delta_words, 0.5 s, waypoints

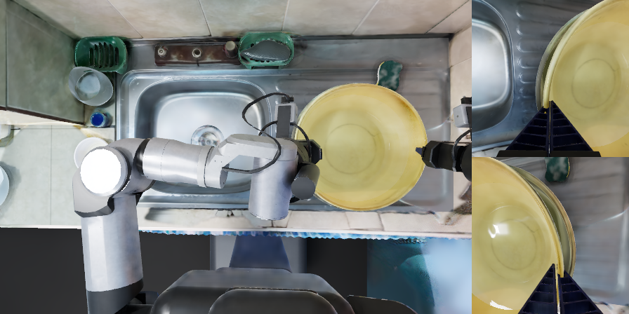R 386 761 25, -21 95 24, 98 22 0, 5. L 101 761 32, 27 93 25, 96 -28 0, 3. Camera 1033, -7 100 1, 100 7 0

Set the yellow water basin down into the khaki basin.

R right 3 down 15 away 5 tipaway 1 close 5 L right 1 down 14 away 2 tipaway 0 close 3
